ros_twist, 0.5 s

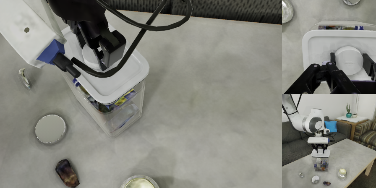R 620 63 204, 0 1 -100, -61 79 1, 51. Camera 681 -205 579, 2 45 -89, 100 -5 -1

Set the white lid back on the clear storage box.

twist: {linear: {x: -0.002, y: 0.000, z: 0.000}, angular: {x: 0.00, y: 0.00, z: 0.00}}
gripper: {position: 0.011}
